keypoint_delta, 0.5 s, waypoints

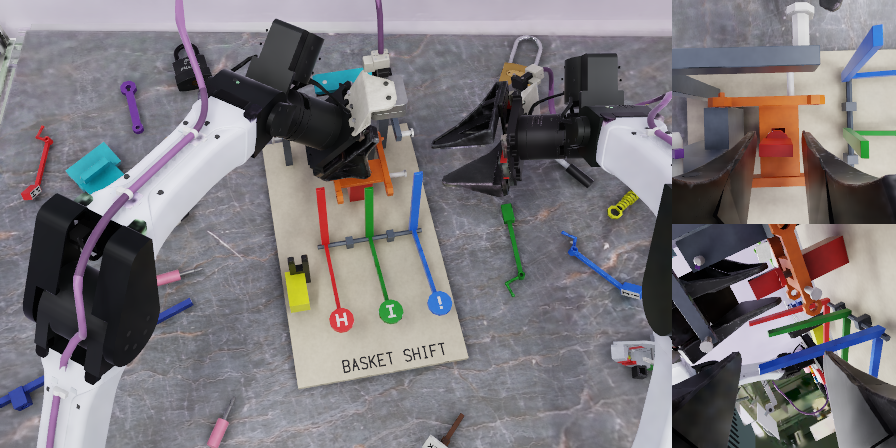R 139 747 443, -91 36 19, 29 90 -33, 60. L 29 757 450, 76 64 11, 15 0 -99, 32. Camera 868, -1 91 42, 100 1 0

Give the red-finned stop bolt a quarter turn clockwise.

R500499500500497502503505500 L495485500501501498499499507
